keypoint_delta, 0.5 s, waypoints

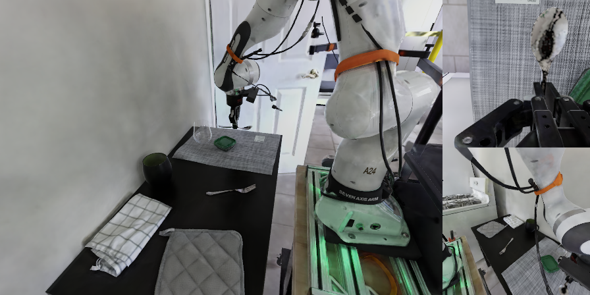R 47 480 949, 1 100 3, -29 3 -96, 6. Camera 556, -2 54 84, 100 4 0

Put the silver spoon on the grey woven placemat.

R505534538496500485499498497
